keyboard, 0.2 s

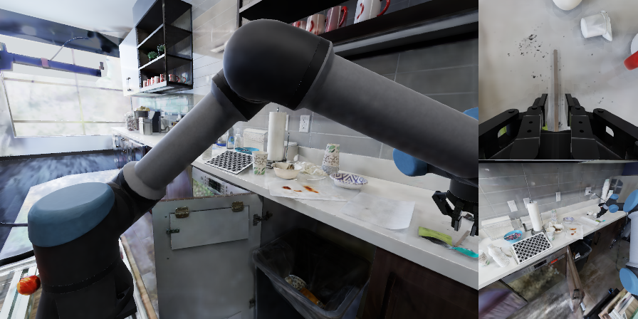R 579 252 441, 36 91 21, 52 0 -85, 21. Camera 294, 1 22 98, 100 -3 0

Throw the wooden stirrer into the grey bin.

> r1
